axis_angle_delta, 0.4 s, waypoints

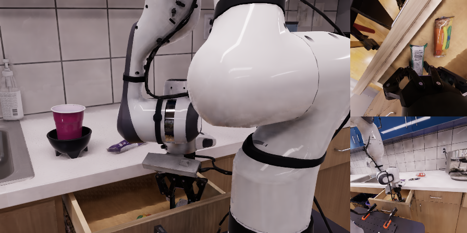R 375 -59 77, -1 -1 -100, 75 66 -2, 46. Camera -309 310 568, 85 -44 -29, -46 -89 0

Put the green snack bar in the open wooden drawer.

position: 0.7 0.1 -1.6; rotation: 0.44 -0.89 0.16 0.6; gripper: 0.6
